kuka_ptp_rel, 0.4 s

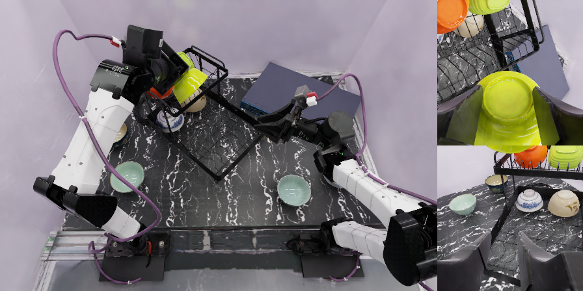R joints 15 68 35 42 -51 16, 286 -83 286, 40 91 10, 92 -38 -12, 31. L joints -24 91 112 -55 -15 -57, 394 151 373, 83 -7 -55, 34 -71 61, 57. Camera -126 25 850, 51 2 -86, 0 -100 -2

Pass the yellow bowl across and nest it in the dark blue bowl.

R: PTP_REL {A1 1.29, A2 4.03, A3 0.03, A4 7.17, A5 -0.71, A6 2.91}
R: GRIP(29.7)
L: PTP_REL {A1 -4.62, A2 -12.45, A3 -21.83, A4 13.99, A5 1.97, A6 -7.18}
L: GRIP(40.9)
